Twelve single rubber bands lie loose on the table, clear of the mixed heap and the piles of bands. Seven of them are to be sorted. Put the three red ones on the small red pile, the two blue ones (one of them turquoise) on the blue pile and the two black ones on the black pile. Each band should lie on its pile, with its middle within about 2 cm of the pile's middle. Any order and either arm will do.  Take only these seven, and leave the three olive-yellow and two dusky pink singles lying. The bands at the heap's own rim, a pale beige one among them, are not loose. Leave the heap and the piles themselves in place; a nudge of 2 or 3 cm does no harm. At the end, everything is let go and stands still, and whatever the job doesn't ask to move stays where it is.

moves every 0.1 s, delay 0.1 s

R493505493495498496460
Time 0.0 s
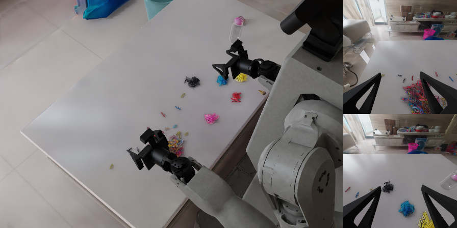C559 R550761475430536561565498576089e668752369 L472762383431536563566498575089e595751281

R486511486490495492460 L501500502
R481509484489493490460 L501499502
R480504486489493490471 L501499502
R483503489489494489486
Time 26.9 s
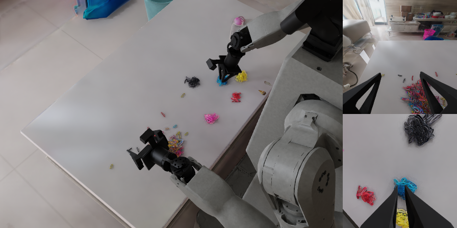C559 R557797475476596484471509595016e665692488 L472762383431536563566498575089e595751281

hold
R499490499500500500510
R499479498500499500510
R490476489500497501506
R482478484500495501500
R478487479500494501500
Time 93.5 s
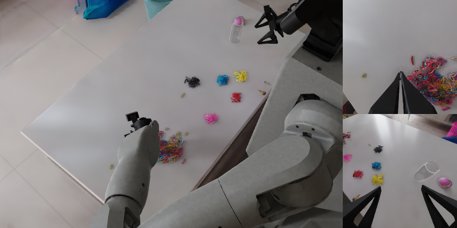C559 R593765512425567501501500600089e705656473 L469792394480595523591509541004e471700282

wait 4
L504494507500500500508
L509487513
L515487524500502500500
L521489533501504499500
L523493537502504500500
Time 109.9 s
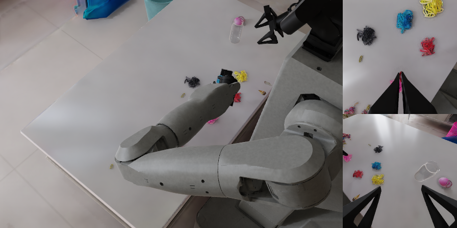C559 R593765512425567501501500600090e705656473 L550788444498593537597511477004e482717343

L535500518501508499500
L535502518501507499500
L532504516500505500500
L522503510
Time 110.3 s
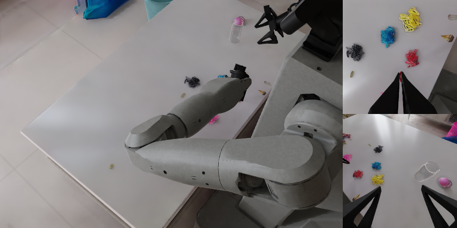C559 R593765512425567501501500600090e705656473 L562788451502592538594511468004e487718352

L518506507
L516511505
L515513505
L515508504
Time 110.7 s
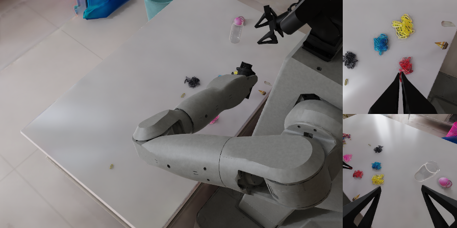C559 R593765512425567501501500600090e705656473 L568790454502593538594511467004e492720358

L510508502
L505509501
L503511500
L503510499
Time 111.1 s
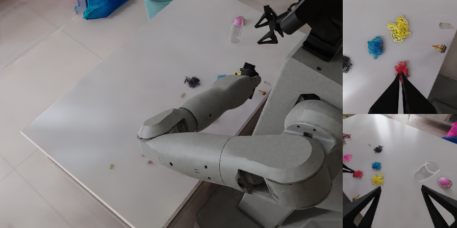C559 R593765512425567501501500600090e705656473 L571793455502592538593512466004e494722360

L504509499
L505506499
L504505499
L504505500
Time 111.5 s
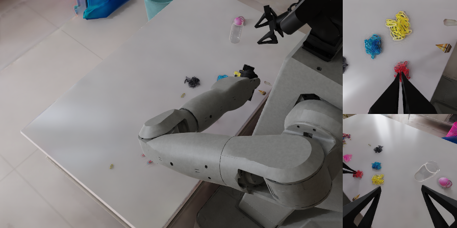C559 R593765512425567501501500600090e705656473 L571795455502592538593512467004e495723360

L503504499e504507497
L503503499e504506496
L504503497
L502502498
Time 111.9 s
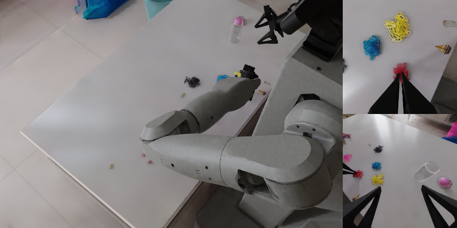C559 R593765512425567501501500600090e705656473 L572796456502592539594512467004e496724359

L501502499
L501502498
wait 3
L500501499500500500514
L500500500500500500510
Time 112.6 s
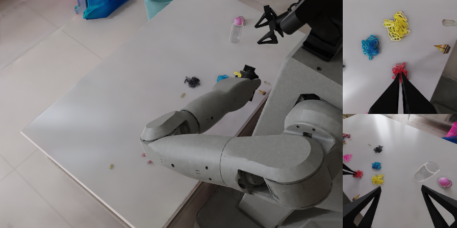C559 R593765512425567501501500600090e705656473 L572796455503592538594511466007e496724359

hold
hold
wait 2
L500492500
L500485500
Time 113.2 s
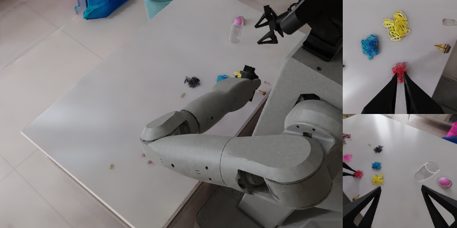C559 R593765512425567501501500600090e705656473 L572796455503592538593511466014e496724359

L498474498500500500540
L498466496500500500540
L494464491501500500540
L491466487501500500540
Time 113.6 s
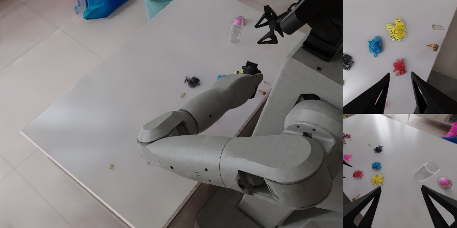C559 R593765512425567501501500600090e705656473 L573786453503593537593510466055e494722358

L489472480500500500529e474473497
L487474477500500501512e471466499
L488480488e479474501
L491487501
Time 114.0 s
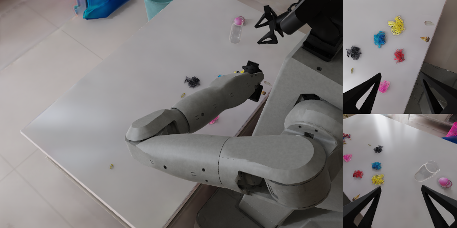C559 R593765512425567501501500600090e705656473 L570776445504593536593510465089e486716356

L496498504
L501502499
hold
hold
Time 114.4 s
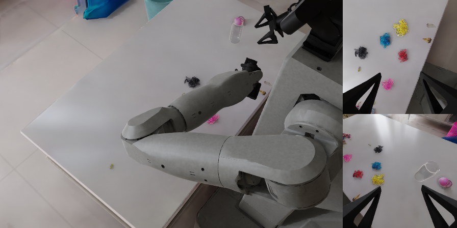C559 R593765512425567501501500600090e705656473 L568774446503592538593512466089e484713356

hold
hold
hold
hold
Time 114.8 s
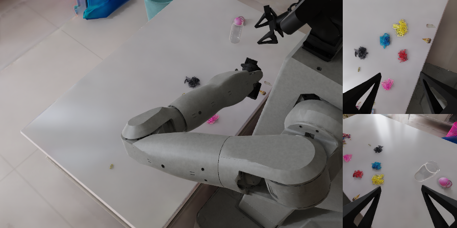C559 R593765512425567501501500600090e705656473 L568774446503592538593512466089e484713356

hold
hold
hold
hold
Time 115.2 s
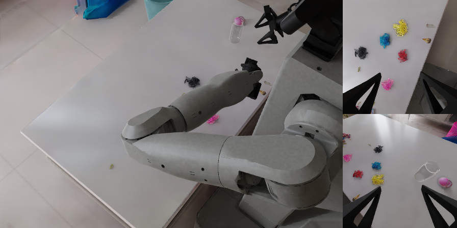C559 R593765512425567501501500600090e705656473 L568774446503592538593512466089e484713356

hold
hold
hold
hold
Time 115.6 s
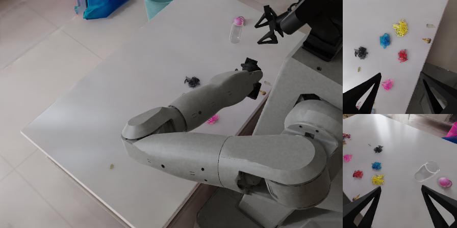C559 R593765512425567501501500600090e705656473 L568774446503592538593511466089e484713356

done
